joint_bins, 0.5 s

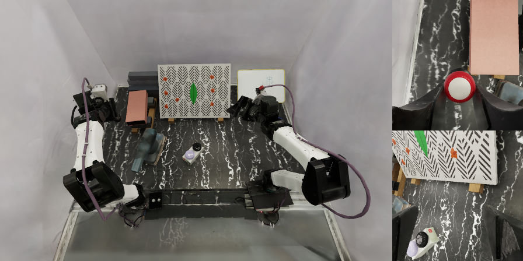R joints 6 66 38 4 -17 32, 348 -200 178, 84 38 -38, 10 -81 -58, 90. L joints 18 79 69 -29 12 11, 379 399 215, 79 3 -61, 4 -100 -1, 33. Camera -150 46 852, 52 -4 -86, -11 -99 -2

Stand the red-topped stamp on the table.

128 128 128 128 128 128 255 146 109 74 159 142 140 0
